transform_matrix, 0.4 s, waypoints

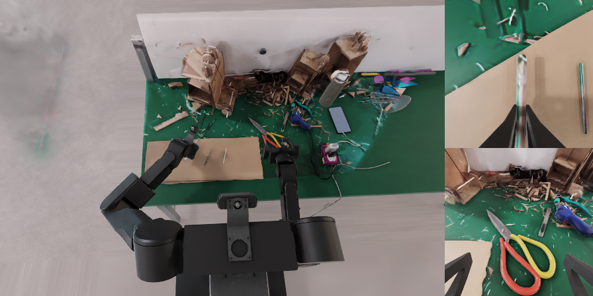R 440 -223 117, 92 1 -38, 2 -100 2, 100. L 461 164 48, 40 -21 -89, -51 -86 -2, 10. Camera -40 44 1130, 42 -2 -91, -4 -100 0
right matrix: 0.384 0.019 0.923 0.440 0.028 -1.000 0.009 -0.223 0.923 0.022 -0.384 0.117; gripper: 0.100
left matrix: 0.765 -0.506 0.399 0.461 -0.459 -0.862 -0.214 0.164 0.452 -0.019 -0.892 0.048; gripper: 0.010

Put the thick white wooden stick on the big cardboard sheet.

right gripper: 0.099
left matrix: 0.780 -0.468 0.415 0.434 -0.413 -0.884 -0.219 0.148 0.470 0.000 -0.883 0.025; gripper: 0.000
